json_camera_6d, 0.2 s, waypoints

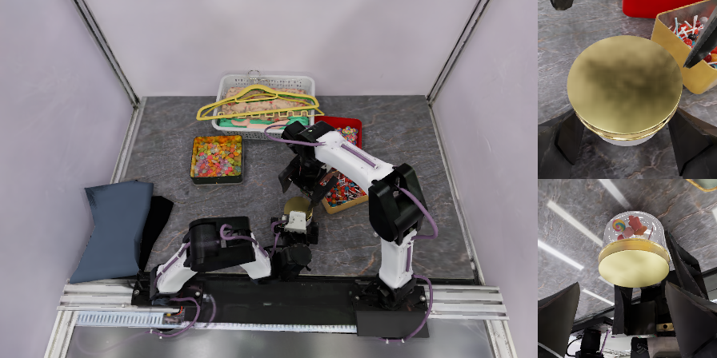R 88 51 973, 2 50 86, 76 56 -34, 85. L 90 120 1024, 19 -79 58, 98 9 -19, 80. Camera 989, -4 -50 -87
{"right": {"position": [0.088, 0.051, 0.973], "rotation": [0.652, -0.661, 0.372, 0.758, 0.557, -0.339], "gripper": 0.085}, "left": {"position": [0.090, 0.120, 1.024], "rotation": [-0.093, -0.607, -0.790, 0.978, 0.093, -0.186], "gripper": 0.080}}

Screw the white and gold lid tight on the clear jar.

{"right": {"position": [0.116, 0.023, 0.972], "rotation": [0.657, -0.709, 0.257, 0.746, 0.564, -0.354], "gripper": 0.085}, "left": {"position": [0.077, 0.130, 1.038], "rotation": [-0.013, -0.609, -0.793, 0.987, 0.117, -0.107], "gripper": 0.068}}
